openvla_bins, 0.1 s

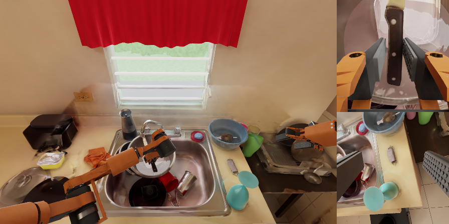R 449 117 613, -20 34 92, 92 39 6, 73. L -91 271 884, -16 57 81, 90 -25 35, 23. Base. Camera 761, 0 -81 -59

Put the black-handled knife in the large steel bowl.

128 128 128 128 128 128 255 128 128 128 128 128 128 0 128 128 128
